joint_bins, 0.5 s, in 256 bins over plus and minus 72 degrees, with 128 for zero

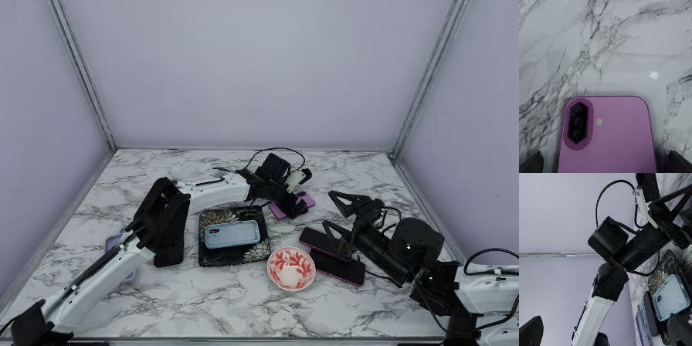R joints 51 61 11 48 16 91, 244 -170 195, 82 57 -3, -2 -2 -100, 94. L joints -47 161 141 -22 11 9, 452 -133 13, 36 -65 -67, -88 -48 0, 94. Camera -175 0 652, 77 -1 -64, 0 -100 2

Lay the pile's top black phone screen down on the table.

128 128 128 128 128 128 254 128 98 92 136 128 128 254
